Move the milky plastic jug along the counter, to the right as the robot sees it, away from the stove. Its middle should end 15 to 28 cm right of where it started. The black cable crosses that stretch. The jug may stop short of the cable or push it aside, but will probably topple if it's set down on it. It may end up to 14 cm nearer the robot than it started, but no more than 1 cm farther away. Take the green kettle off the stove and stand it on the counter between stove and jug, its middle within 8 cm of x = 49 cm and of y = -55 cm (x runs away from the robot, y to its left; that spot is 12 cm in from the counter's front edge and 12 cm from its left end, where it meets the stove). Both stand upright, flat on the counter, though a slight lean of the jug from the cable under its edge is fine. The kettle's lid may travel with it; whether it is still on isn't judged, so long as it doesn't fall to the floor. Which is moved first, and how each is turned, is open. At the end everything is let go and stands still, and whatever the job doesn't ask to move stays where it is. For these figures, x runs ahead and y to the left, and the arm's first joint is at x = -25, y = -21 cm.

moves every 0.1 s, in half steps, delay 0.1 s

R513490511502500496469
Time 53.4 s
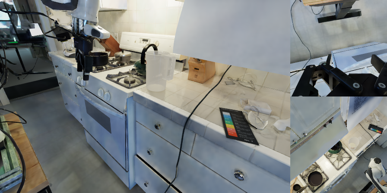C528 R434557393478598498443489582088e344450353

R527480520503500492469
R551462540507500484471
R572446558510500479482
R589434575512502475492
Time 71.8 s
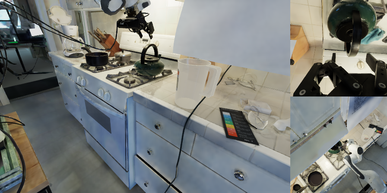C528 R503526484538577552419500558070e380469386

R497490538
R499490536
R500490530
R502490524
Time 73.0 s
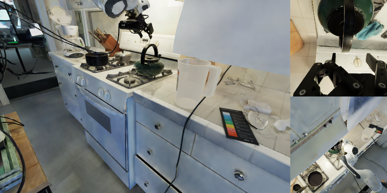C528 R503527496538575554419500558070e384474391

R494488494494502504500
R493488491494502504500
R492490493
R494492496
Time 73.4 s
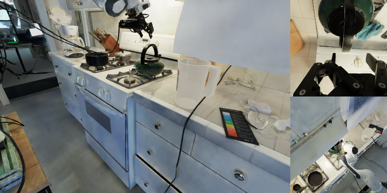C528 R503526495538576552419500559070e384474391

R494496496
R494498496
R496500496
R496500496
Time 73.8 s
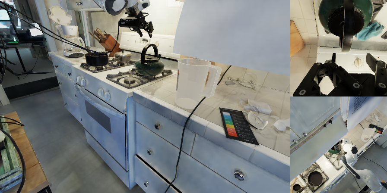C528 R503525495538577551419500559070e383474392

R496498496
R496498498
R496498498
R496500498
R496502498
R496502498
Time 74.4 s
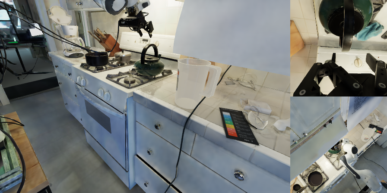C528 R503525495538577551419500559070e383474391

R496502498
R498502498
hold
hold
hold
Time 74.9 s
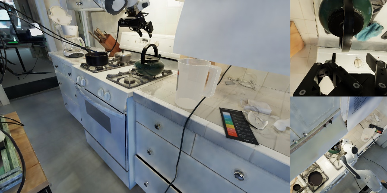C528 R503525495537577551419500559070e383474391

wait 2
R507512509
R515526517502502498500
R528546530
R537558541502504498500
R543554547
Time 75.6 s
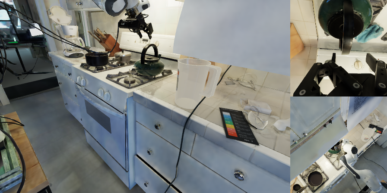C528 R503530495537578550419499559070e384475392

R546548552504504496500
R546538550504504494500
R545530546504502494500
R541524541502502494500
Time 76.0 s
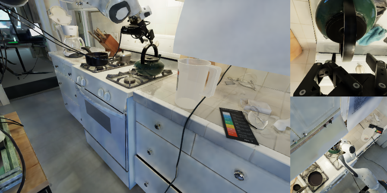C528 R506537499536579550420499560070e388481396

R537518537502502494500
R532512530502502494500
R528512528502502496500
R526514526
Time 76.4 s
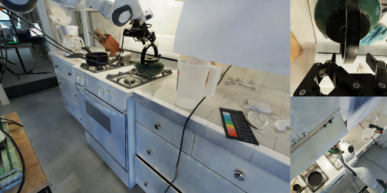C528 R508539502537578550420499560070e390485398

R526516526
R526518526
R524516524
R520512522
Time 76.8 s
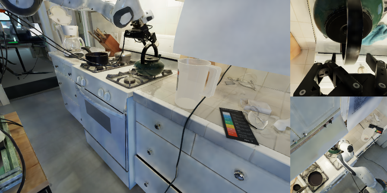C528 R509540503537578551420499560070e391487399

R517508519
R515504517
R515504515
R515504513
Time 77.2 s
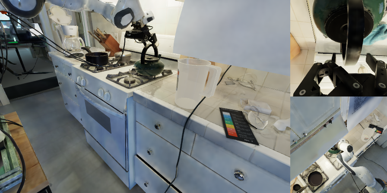C528 R510541504538578551420499560070e392489399

R513504511
R511498511
R508492507
R504490504
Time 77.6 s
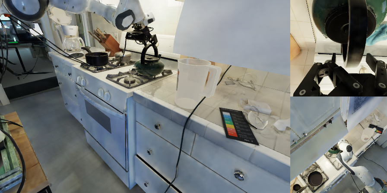C528 R511543505538577551420500561070e392491401

R502492500
R500496498
hold
R498502496
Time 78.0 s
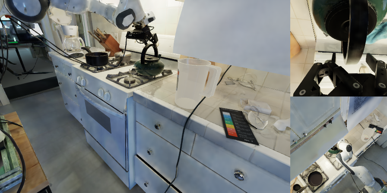C528 R512541506539577551420500561070e393492401

R498502498
R498502498
R498502498
R498502498
R498502498
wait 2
R498502498500500500460
R498500498500500500460
R498500498500500500460
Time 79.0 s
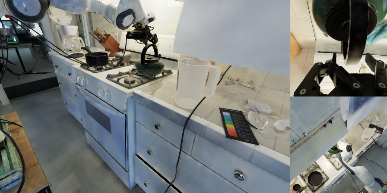C528 R512542506538577551420500561058e393492401

R498498498502500500460
R498498498502500498460
R498496498502500498462
R500494498502500498472
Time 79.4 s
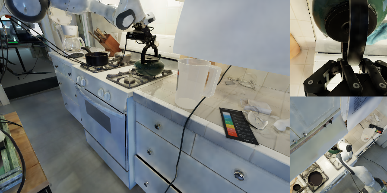C528 R512542505538577550420500561027e393492401

R500494498502500498473
R500494500502500500473
R500494500500500500473
R500494500
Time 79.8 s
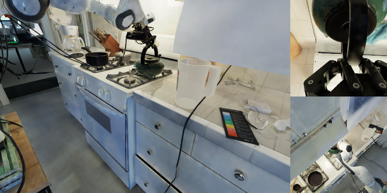C528 R512542505539577551421500561027e392491401

R500494500
R500494500
R500494500
R498476498
R496456496
R492438493
R492420493
R494424496
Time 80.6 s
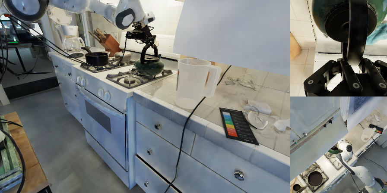C528 R511540504538578550420500561027e392490400

R496438498
R500454500
R502468502
R502474502
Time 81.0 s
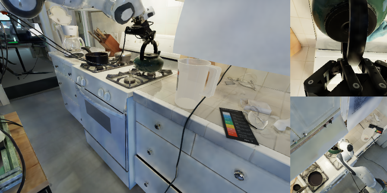C528 R510535504537578551420499560027e391488399

R502472502
R502472502
R502476504
R502484504
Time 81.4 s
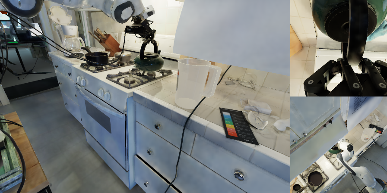C528 R510533504538577550421500561027e391488399

R502492506
R502500506
R502506504
R502506504
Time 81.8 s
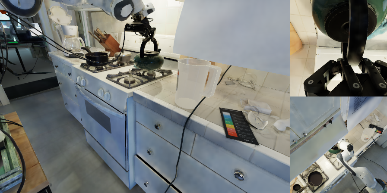C528 R510531504538577550421500561027e391487399

R504506502
R504506502
R504506502
R504504502
R504500502
